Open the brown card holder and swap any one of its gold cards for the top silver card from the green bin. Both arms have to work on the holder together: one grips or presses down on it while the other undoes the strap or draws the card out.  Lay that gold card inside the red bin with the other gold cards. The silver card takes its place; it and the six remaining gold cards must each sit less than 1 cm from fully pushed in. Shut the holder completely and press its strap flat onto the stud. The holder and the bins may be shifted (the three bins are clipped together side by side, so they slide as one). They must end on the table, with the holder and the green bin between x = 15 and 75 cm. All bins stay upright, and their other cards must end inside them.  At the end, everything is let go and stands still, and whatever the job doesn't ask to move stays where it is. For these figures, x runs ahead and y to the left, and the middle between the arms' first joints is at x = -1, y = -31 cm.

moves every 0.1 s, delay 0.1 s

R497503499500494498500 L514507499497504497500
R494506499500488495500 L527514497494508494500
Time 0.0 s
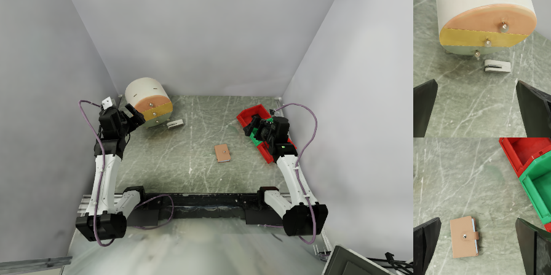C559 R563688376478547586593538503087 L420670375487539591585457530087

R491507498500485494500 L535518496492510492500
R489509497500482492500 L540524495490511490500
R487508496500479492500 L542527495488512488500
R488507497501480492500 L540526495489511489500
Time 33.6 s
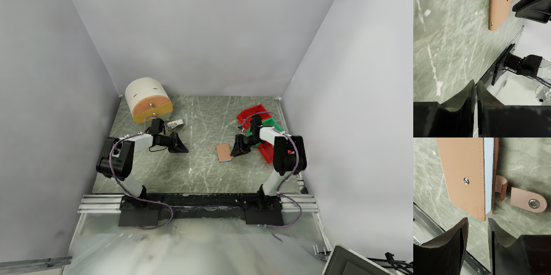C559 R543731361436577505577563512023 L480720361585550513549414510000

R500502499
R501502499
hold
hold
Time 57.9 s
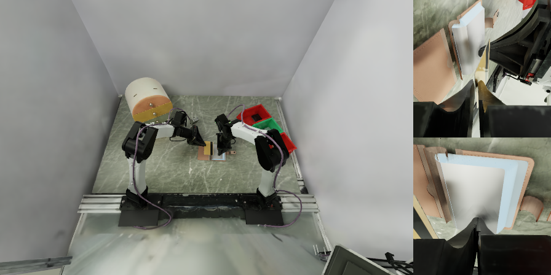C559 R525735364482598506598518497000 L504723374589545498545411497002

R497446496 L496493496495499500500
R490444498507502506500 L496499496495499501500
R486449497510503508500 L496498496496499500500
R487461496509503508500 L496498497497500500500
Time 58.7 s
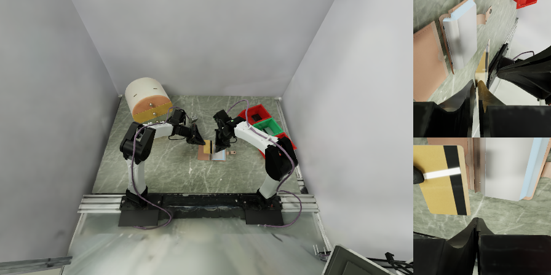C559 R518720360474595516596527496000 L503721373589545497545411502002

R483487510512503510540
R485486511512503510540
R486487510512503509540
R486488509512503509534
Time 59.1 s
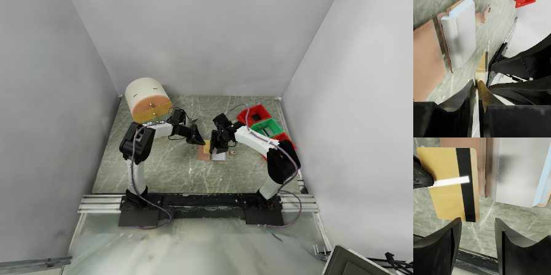C559 R515721361469592522594533496040 L503720373589545497545411501002

R485488509512504509530
R485487510512504509518
R489486510510503508500
R492485511509502506500
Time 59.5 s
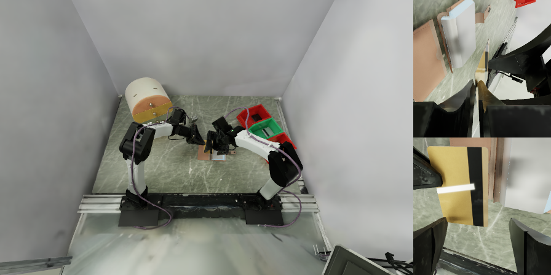C559 R512722361464589528592538497072 L503720373589545497545411501002

R495485510507502505500
R496485508506502504500
R497486507505501503500
R498487506505501503500
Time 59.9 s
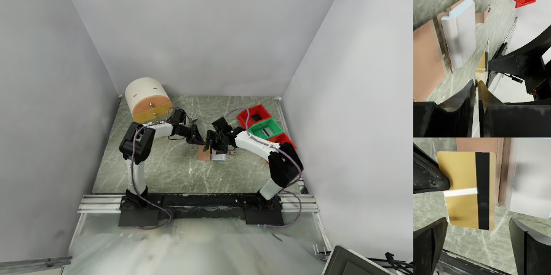C559 R511721362463588530592540496072 L503720373589545497545411501002

R498488506505501503500
R498491505504501502500
R499496503
hold
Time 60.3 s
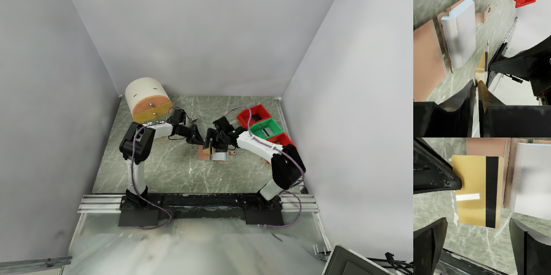C559 R510718363461585535591542498072 L503720373589545497545411501002

R500502499
R500502499
R500502499
R500502499
R500502499
R500502499
R500502499
R500502499
R500502499
R500502500
R500502499
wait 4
R499505502500500494500
R497508503500499490500
R496508505500499487500
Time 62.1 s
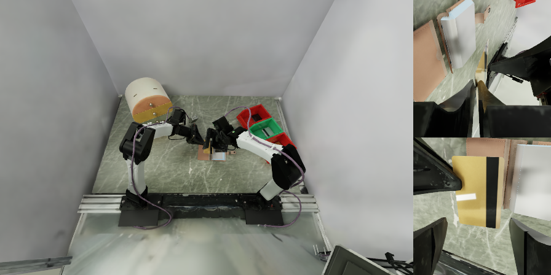C559 R510719363463586535591540498072 L503720373589545497545411501002

R495502508502499486500
R497497510503499487500
R498497509503499486500
R501499507502499487500
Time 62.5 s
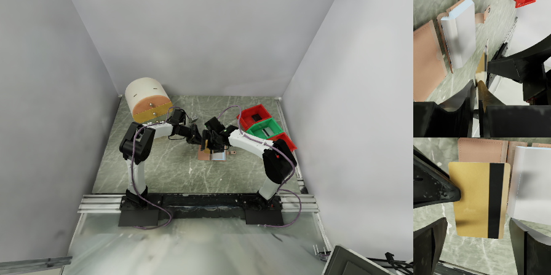C559 R507722364474591534596528499072 L503720373589545497545411501002

R503498505502500490500
R505496504502500494500
R505493504502500496500
R502492505
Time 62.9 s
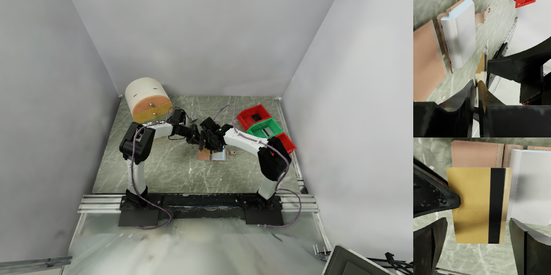C559 R508724364481592534598520499072 L503720373589545497545411501002

R501491504
R500491504
R500492504
R501496502
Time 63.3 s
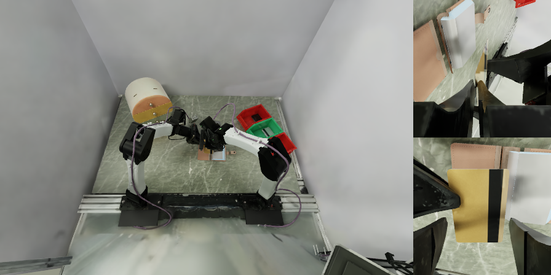C559 R508722365482592535598520499072 L503720373589545497545411501002

hold
hold
hold
hold
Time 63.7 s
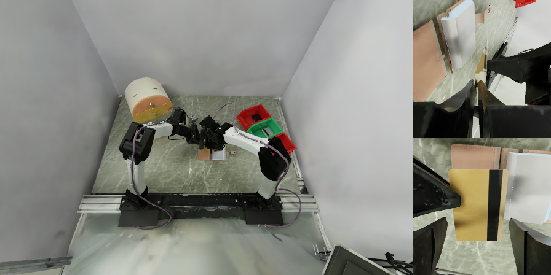C559 R508722365483592535598519500072 L503720373589545497545411501002

hold
R499499501500500501494
R499499501500500501494
R499499501500500501487
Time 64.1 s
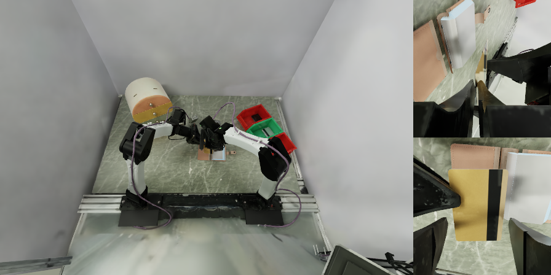C559 R508722365483592535598518500067 L503720373589545497545411501002

R499499501500500501487
R499499501500500501487
R499499501500500501487
R498499501500500501487
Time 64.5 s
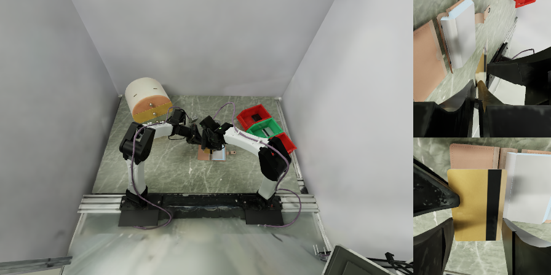C559 R509722365483592535598518500053 L503720373589545497545411501002

R498499501500500501487
R498499501500500501494
R498499501500500501494
R498499501500500501494
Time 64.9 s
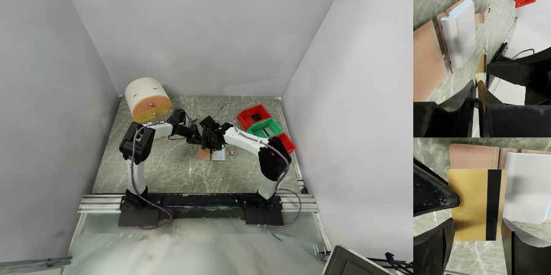C559 R509722365483592535598518500053 L503720373589545497545411501002

R498499501500500501504
R498499500
R498499500
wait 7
L499501500499499500524
L499501500499500500524
L500501499499500500520
R503503499 L500501499
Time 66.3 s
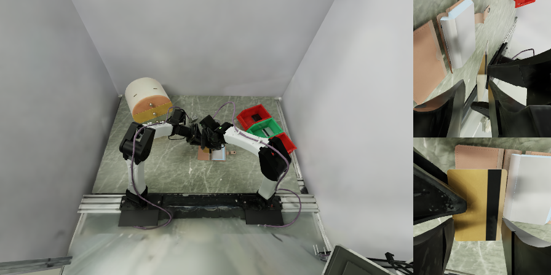C559 R507721366481591536598520501053 L503720373590544497545410501024

R505505497 L500501499
R505505497 L500501499
R504505497 L500500500
R504505497 L500500500
R504504497 L500501500
R516507497 L500501500
R527509497 L500500500
R540504498499497496500
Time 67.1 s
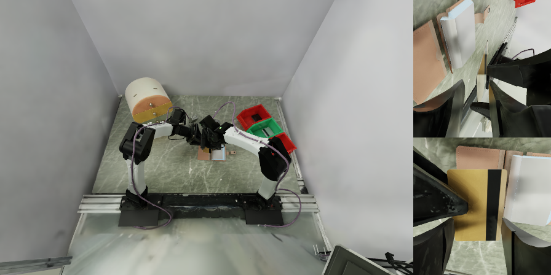C559 R510724365483592534598518500053 L503720373590544497545410501024

R544489503501494496500 L500500500
R539478505503491497500
R540477502502488495500
R544482497499486493500
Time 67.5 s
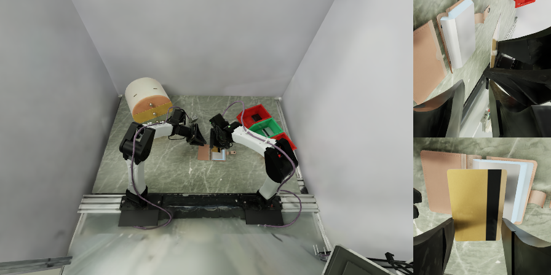C559 R522721369485592536599515502053 L503720373590544497545410501024

R546486494498485491500
R548486494497486491500
R548484494498485491500
R546484494498485492500
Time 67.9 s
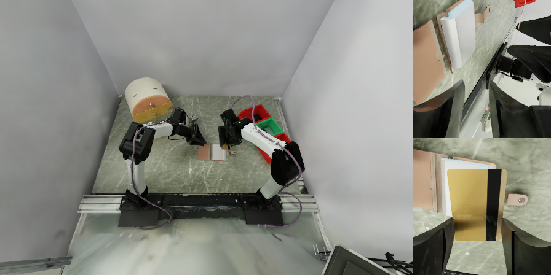C559 R536717370489594534599508511053 L503720373589545497545410501024

R547485495499486493500
R546486496499487494500
R545487497499487495500
R545491497499488495500
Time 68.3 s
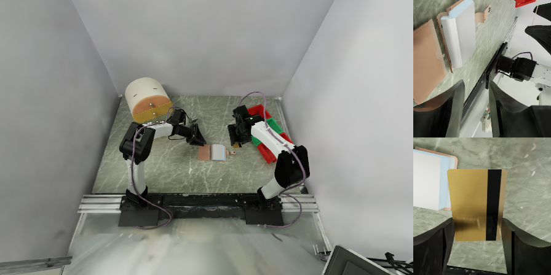C559 R551714371493594532598501519053 L503720373589545497545411501024

R545493496499488496500
R543495496499489496500
R543495496499489497500
R543497495499489497500
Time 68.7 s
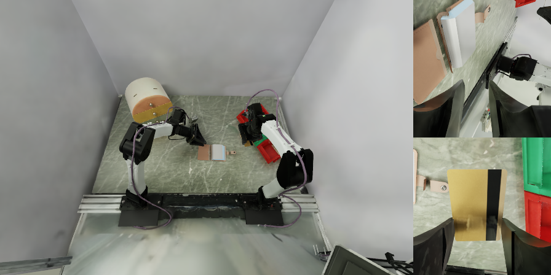C559 R566713373495595532597497524053 L503720373589545497545411501024

R542498495498489497500
R542498496499489497500
R541498497499489498500
R540498498499489498500
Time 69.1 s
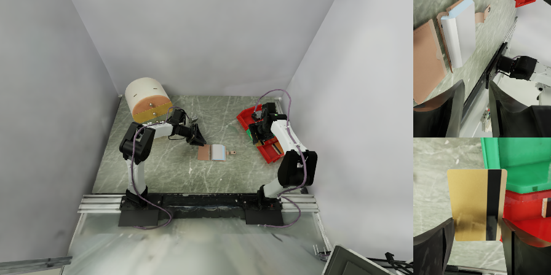C559 R581713373497595531596494528053 L503720373589545497545411501024

R540498500499489498500
R539497502499489498500
R536497505499489499500
R525495505500491499500
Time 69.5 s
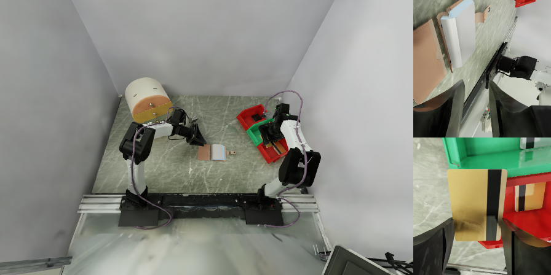C559 R596714373499595530594491533053 L503720373589545497545411501024

R519495505500491500500
R516495504500492500500
R515495504500493501500
R515496503500494501500
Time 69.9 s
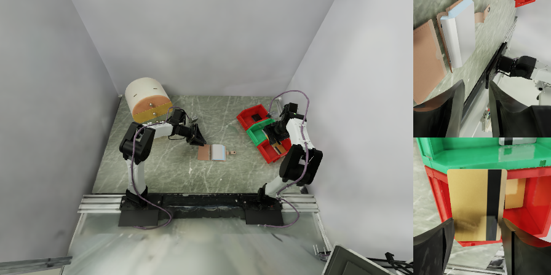C559 R603713374499595530592489537053 L503720373590544497545410501024

R512496502500495501500
R508496503500495501500
R506496503501495502500
R505496503501496502500
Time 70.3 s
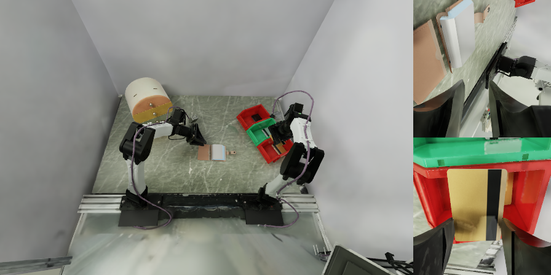C559 R607714374500596529591488539053 L503720373590544497545410501024

R505496503501496502500
R506496504500497502500
R503496504500497502500
R500496503500497502500
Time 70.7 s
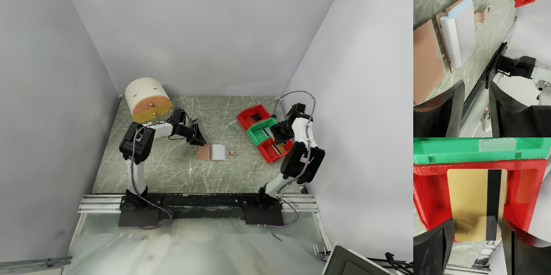C559 R610714374500596529591488540053 L503720373590544497545410501024

R497496502500497502500
R496495501501498503500
R496495501501498503500
R497495501501498503500
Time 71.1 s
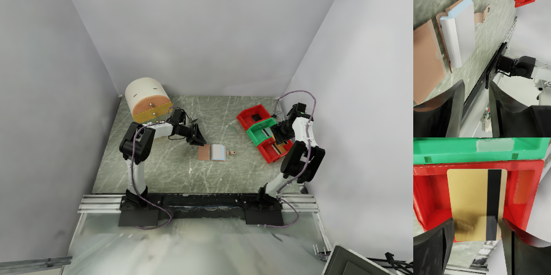C559 R610714374500596529590488541053 L503720373590544497545410501024

R497496501
R498497501
R498499500
hold
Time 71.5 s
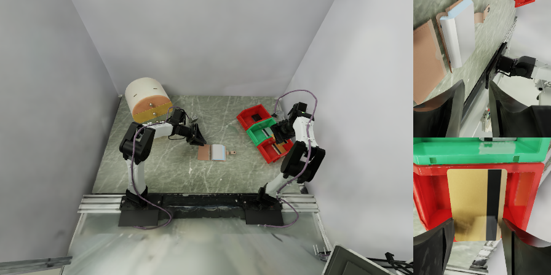C559 R609713375497595530590490542053 L503720373590544497545410501024

hold
hold
hold
R511507493
R521515485
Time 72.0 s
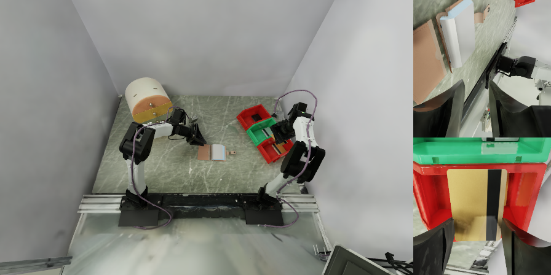C559 R609713374496595530590490543053 L503720373590544497545410501024

R519515485
R510514489
R500520497501497499500
R497530502502497499500
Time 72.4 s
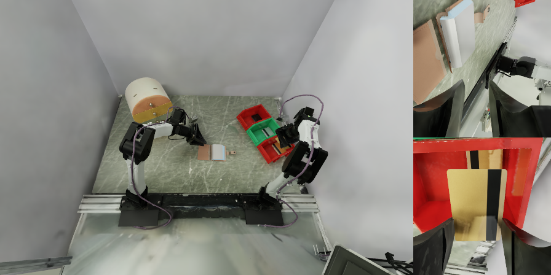C559 R615716371497596529591491540053 L503720373590544497545410501024

R497540501
R498538502
R499534505
R500525505
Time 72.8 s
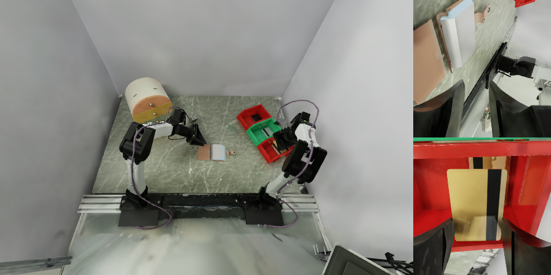C559 R615724370497596529591491541053 L503720373590544497545410501024

R499523504
R499521502
R498522500
R497522498
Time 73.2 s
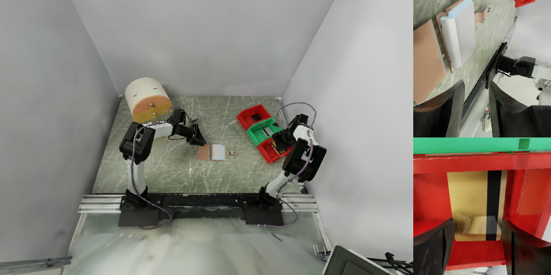C559 R616728371497595531590489541053 L503720373590544497545410501024

R497521498
R497520498
R497520498
R497518497
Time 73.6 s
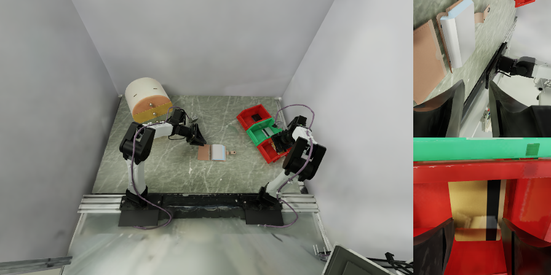C559 R616732372497595531590489541053 L503720373590544497545410501024

R496515497
R496513496
R496511496
R496511495
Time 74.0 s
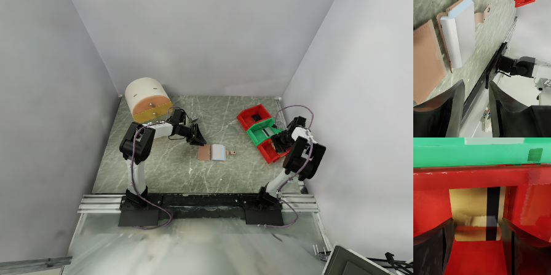C559 R616733372498595532590488541053 L503720373590544497545410501024

R495511495
R495511495
R496510495
R497506498
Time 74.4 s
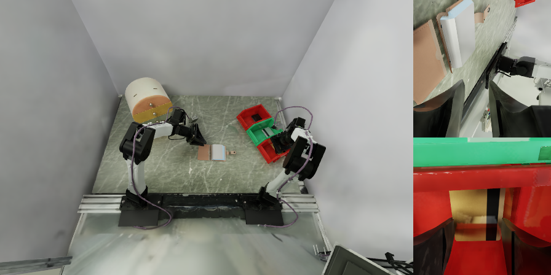C559 R615735371497595531590489541053 L503720373590544497545410501024

R499502500
hold
hold
hold
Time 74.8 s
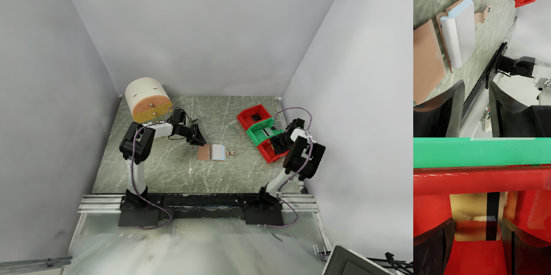C559 R615736371497595531590489542053 L503720373590544497545410501024

hold
R499500500500500500514
R499500500500500500510
R499500500500500500508
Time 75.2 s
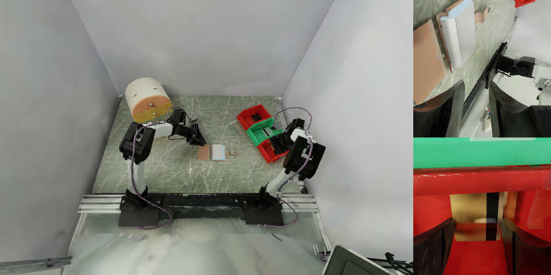C559 R615736371497595531590489542064 L503720373590544497545410501024

hold
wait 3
R498476499
R497453498
R494431500
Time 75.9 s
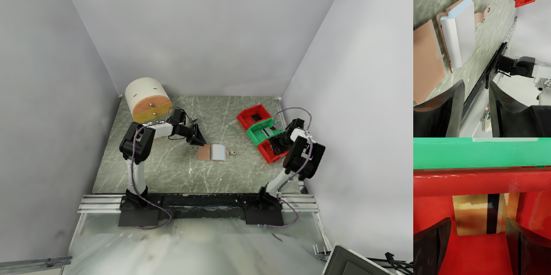C559 R614736370496596529590491542063 L503720373590544497545410501024

R494413506503500499500
R486432516506500500500
R478460520506501502500
R472485524505501505500
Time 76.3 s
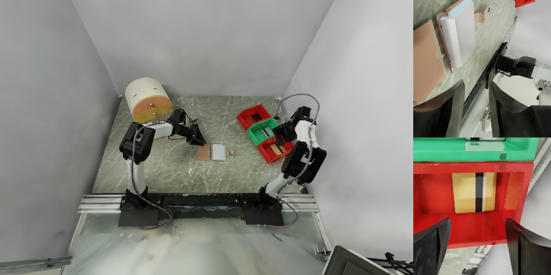C559 R612714377498593537588485544063 L503720373590544497545410501024

R479493519503502504500
R484493528506503504494
R486492537510503503494
R483491548513503503487
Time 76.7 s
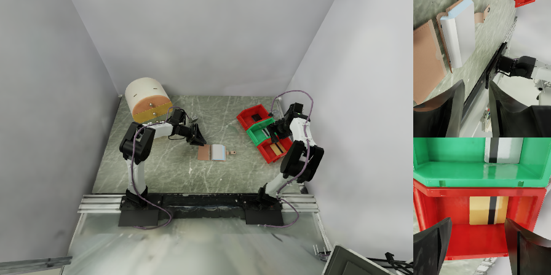C559 R604716381493593537588488546058 L503720373590544497545410501024

R487490542512502502487
R491496543511503501487
R495502544510504500487
R496506545509504500487
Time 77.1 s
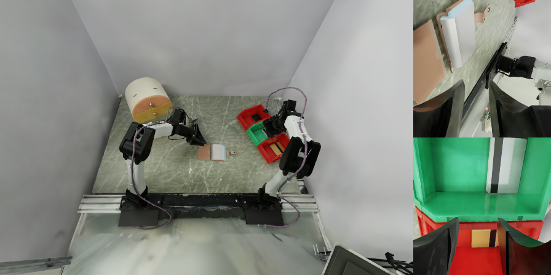C559 R599717389491590542588487546042 L503720373590544497545410501024

R502511538505504498487
R509509529503505497492
R515506523502505496500
R516503519502505495500
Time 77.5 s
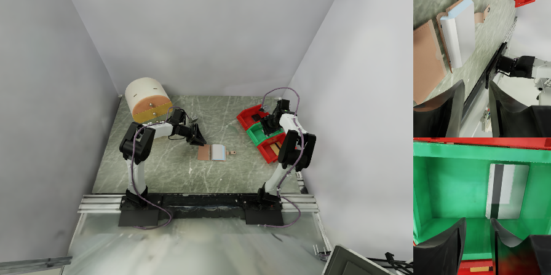C559 R597726397490591541588488546027 L503720373590544497545410501024

R516501516502505495500
R515499515503505496500
R514498514503504496500
R514498514503504496500
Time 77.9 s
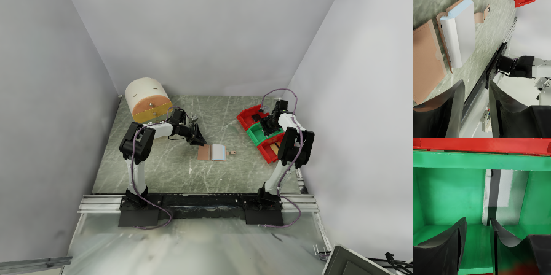C559 R599729398492591540588488546027 L503720373590544497545410501024

R515498514502504496500
R516499514502504495500
R515496513502504496500
R514493512503504496500
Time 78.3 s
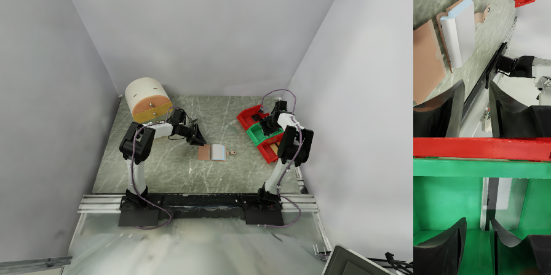C559 R599732399493592538588488545027 L503720373590544497545410501024

R513491511503504496500
R513490511504504496500
R512490511504504497500
R512490511504504497500
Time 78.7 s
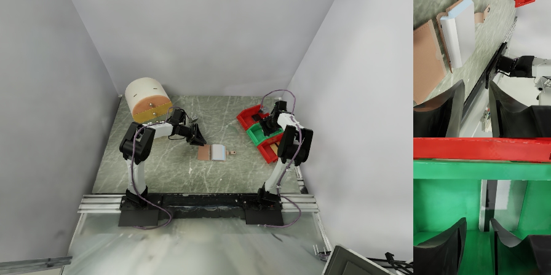C559 R600732399494592538588487545027 L503720373590544497545410501024

R510491510503503497500
R507494506502503498500
R504499502
R502502498
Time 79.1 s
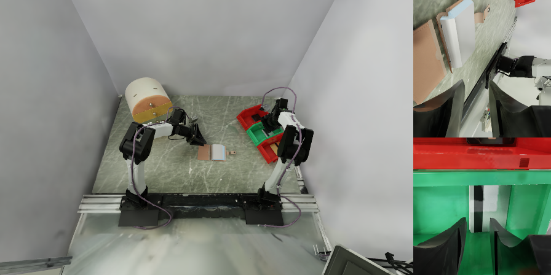C559 R602729402497591542589483543027 L503720373590544497545410501024

R501502498
hold
hold
hold
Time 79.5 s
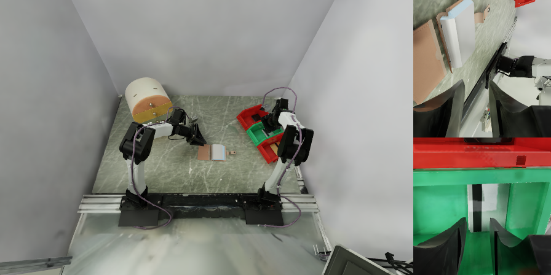C559 R602729402497591541589484542027 L503720373590544497545410501024

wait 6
R500506498498500500500
R500510498
R500513498497500499500
R500514498497501499500
R501513498497501498500
R501512497497501499500
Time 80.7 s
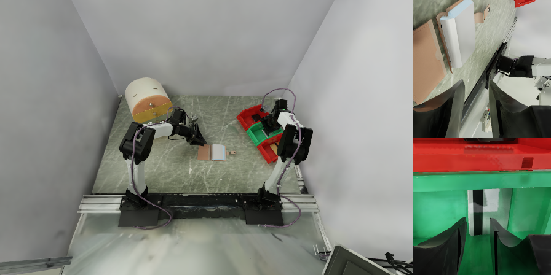C559 R603733402498592539589484542027 L503720373590544497545410501024

R500512497
R499510497498501499500
R499508497
R499506496
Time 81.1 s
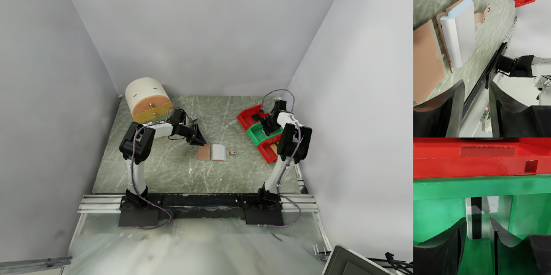C559 R603734402499592538590484541027 L503720373590544497545410501024

R498506495
R497506495
R497506495
R497505496
